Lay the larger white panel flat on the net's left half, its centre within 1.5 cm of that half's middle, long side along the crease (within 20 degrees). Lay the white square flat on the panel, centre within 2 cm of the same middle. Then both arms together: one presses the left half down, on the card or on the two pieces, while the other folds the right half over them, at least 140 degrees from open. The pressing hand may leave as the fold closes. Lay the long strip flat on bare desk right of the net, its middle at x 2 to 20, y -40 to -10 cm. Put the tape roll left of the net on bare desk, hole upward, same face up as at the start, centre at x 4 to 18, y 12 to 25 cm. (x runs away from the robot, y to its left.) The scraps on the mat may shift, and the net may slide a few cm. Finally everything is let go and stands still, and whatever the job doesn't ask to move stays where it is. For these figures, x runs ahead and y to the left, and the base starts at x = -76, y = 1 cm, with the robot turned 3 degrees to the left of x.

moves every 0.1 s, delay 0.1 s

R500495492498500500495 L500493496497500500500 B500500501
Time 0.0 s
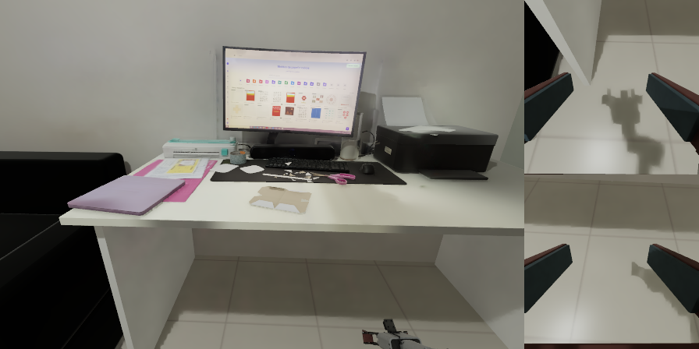C520 R598702403499569573600500502079e605658257 L402713387501569572600500499078e394660241 E500521

R497491484495500501495 L500483494496500500500
R496483470492500501485 L502467488492500500489
R495478458489500500487 L502456481487499499489
R495469453487500500477 L503443479485500499481
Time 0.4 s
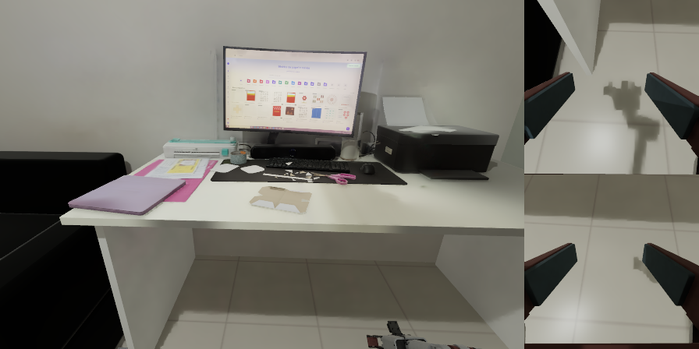C520 R597697392499576565600500502067e605658256 L402706380500578562600501500072e393660245 E500521

R495463451485500500485 L504438476483500500488
R496456455485500500484 L504436477483500500483
R495451459485500501492 L505436477484500499489
R495446467486500501495 L505436478484500499483
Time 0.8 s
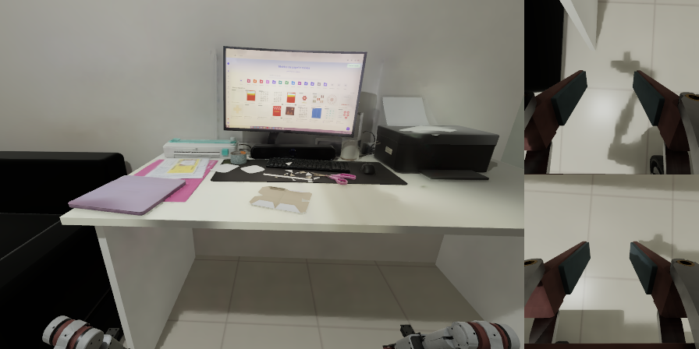C520 R596680368500591542600500501041e606655265 L403680366499594534600501500047e393654269 E500521

R495445470485500500500 L505439478484500499489
R496444479487500500500 L505444480486500499486e523473558
R496450484489500500500 L504453483488500499492e524474547
R496464491493500500500 L505468490492500499492
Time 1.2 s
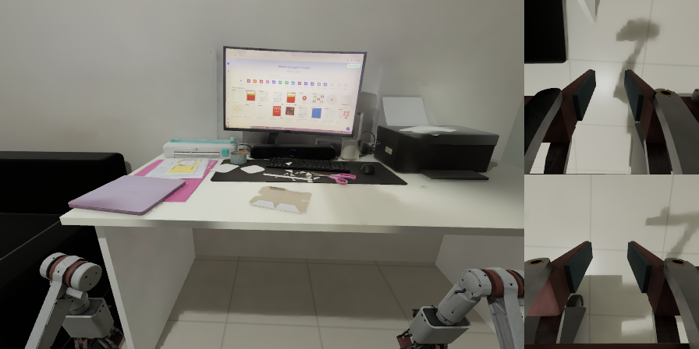C520 R595657356500598522600500500041e607648284 L404657354499599511600501500030e398646291 E500521

R497477496496500500500 L503480496496500499500
R497489498 L502491498
R497496501 L501496502
R498499501 L501499502
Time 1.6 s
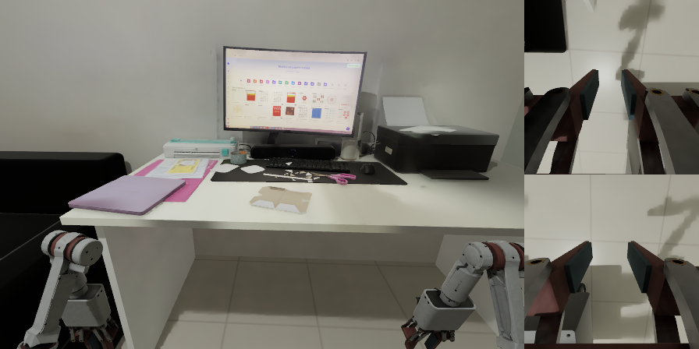C520 R595651355501598518600499499041e607643293 L405652353499600507600501500027e402641297 E500521

R498500501 L501499502
R498500500
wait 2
R499493500e500492501 L500492500e500493500
R500486500e500485501 L500486500e500486500
R500482500e500482501 L500482500e500482500
R500482500e500481500 L500482500e500481500
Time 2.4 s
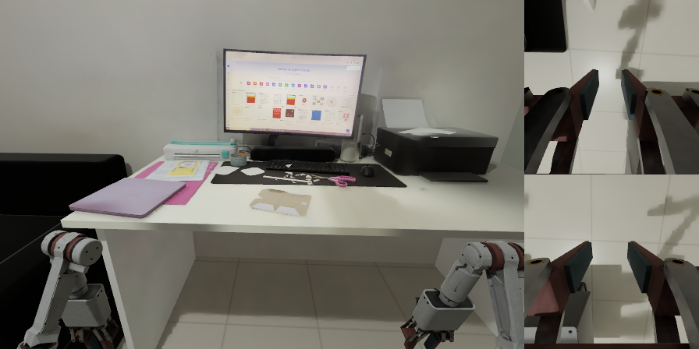C520 R595651355501598518600500500041e607642293 L405651353500600506600500500027e402641297 E500521

R500483501e499480497 L500483501e500480497
R500482500e499479497 L500481501e500478497
R500482500e500480499 L500482500e500480499
R500482500e500481500 L500482500e500481500
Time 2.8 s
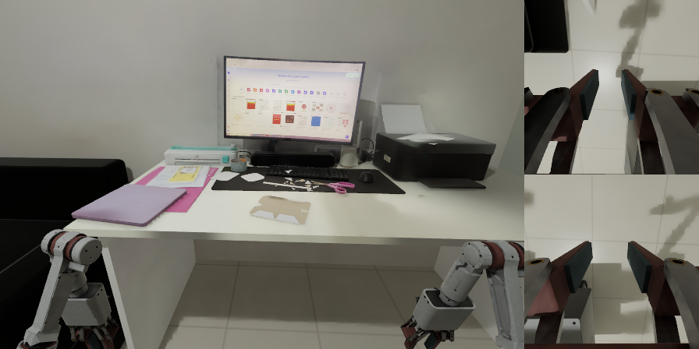C520 R595651355501598518600499499041e607643293 L405652353500600507600500500027e402641298 E500521

R500482500e500481500 L500482500e500481500
R499482500e500482500 L500482500e500482500
R499482500e500482501 L500482500e500482501
R500483500e499481497 L500482501e501480498
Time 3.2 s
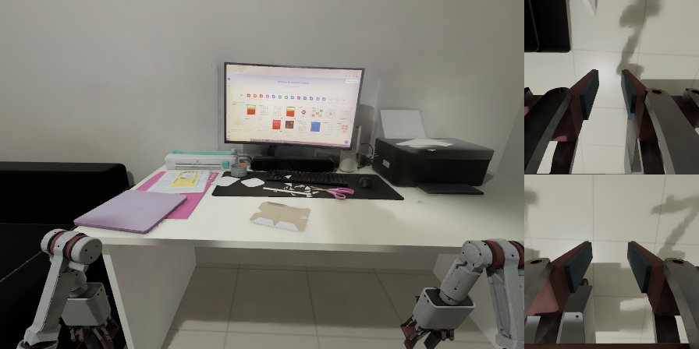C520 R595650355501598518600500500041e607643293 L405651353500600506600500500027e402641298 E500521

R500481500e499479497 L500481500e501479497
R500482500e500480499 L500482500e500480499
R500483501e500480497 L500483501e500480497
R500482499e500479496 L500481500e500479497
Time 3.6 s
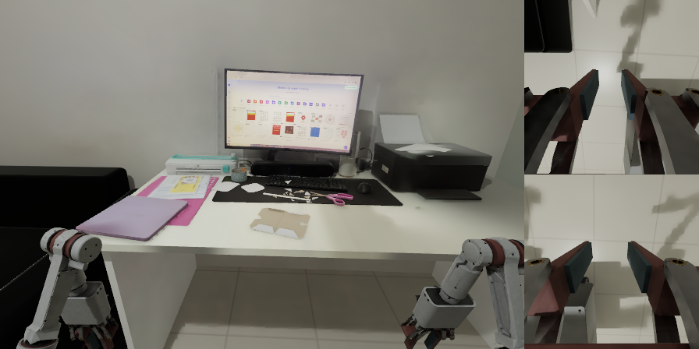C520 R595650355501598518600499499041e607643294 L405651353500600507600500500027e402641298 E500521

R500481499e500480498 L500482500e500480499
R500482500e500481500 L500482500e500481499
R500483501e499480497 L500482500e500480497
R500482500e499479496 L500481500e500479496
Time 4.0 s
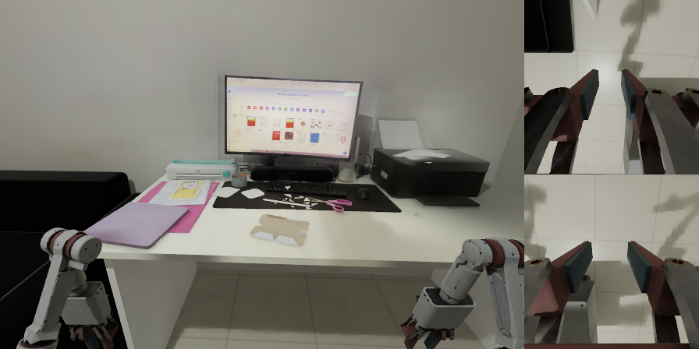C520 R595650355501598518600500500041e607643294 L405651353500600507600500500027e402641298 E500521

R499482500e499480499 L500482500e500480498
R499482500e500481500 L500482500e500481500
R500482500e500480497 L500483501e500480497
R500481499e500479497 L500482500e500479497
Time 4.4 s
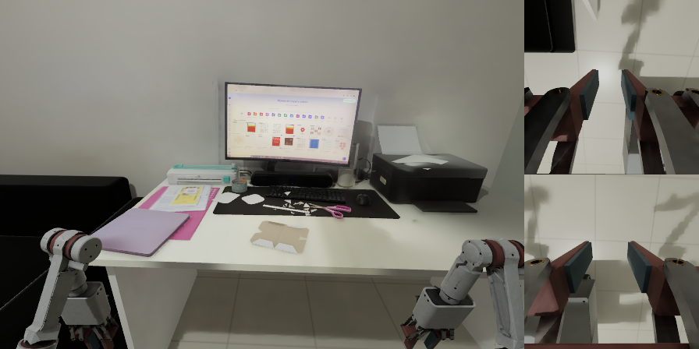C520 R595651355501598518600500500041e607643293 L405651354500600507600500500027e402641298 E500521

R500482500e500480499 L500482499e500480499
R500483500e500482500 L500482500e500481500
R500482500e499482500 L500482500e500482500
R500482500e499482500 L500482500e500482500
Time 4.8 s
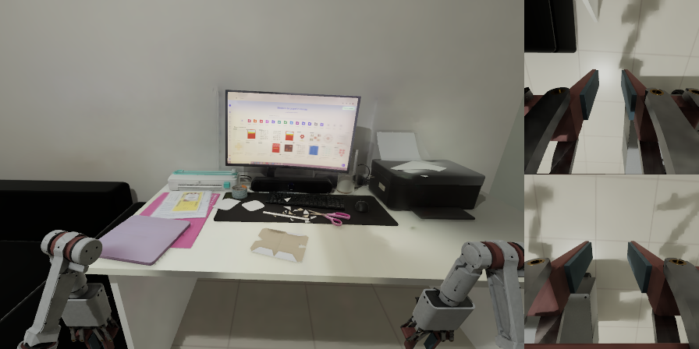C520 R595651355501598518600500500041e607642293 L405651353500600506600500500027e402640297 E500521

R500483501e500480497 L500482501e501480497
R500482500e500479496 L500481500e501479497
R500481499e500480499 L500482500e500480499
R500482500e500481500 L500482500e500481500
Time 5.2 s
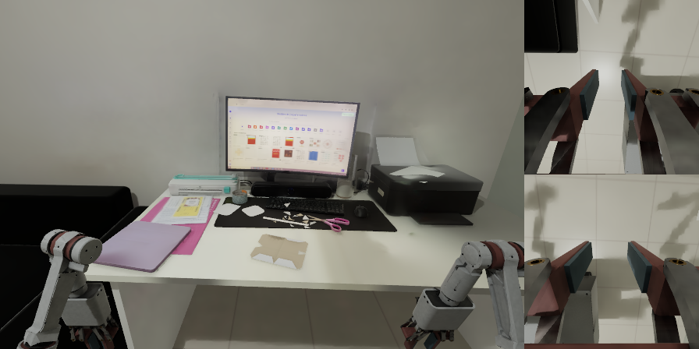C520 R595651355501598518600499500041e607642293 L405651353500600507600500500027e402640298 E500521

R500483501e499481497 L500483501e500480497
R500482500e499479496 L500482500e500479497
R500482499e500480498 L500482500e500480499
R500482499e500481500 L500482500e500481500
